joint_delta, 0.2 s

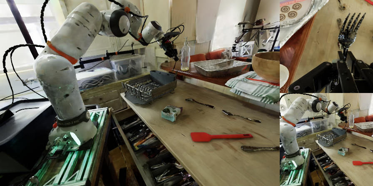R joints 38 48 13 -59 -52 92 -69, 641 390 284, 38 -57 -73, -83 -56 0, 9. Camera 291 -449 451, 5 90 -43, 99 -10 -11

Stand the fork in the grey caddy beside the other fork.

R496519504477512536535492
